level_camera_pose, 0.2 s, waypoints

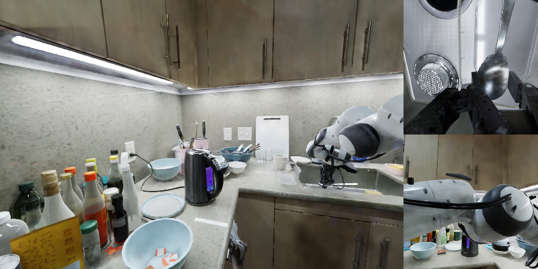R 730 474 941, 3 95 30, -31 29 -90, 39. Camera 426, -1 15 99, 100 4 0
R682618485503595530469529410039

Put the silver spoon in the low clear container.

R683632488503596529469529409000
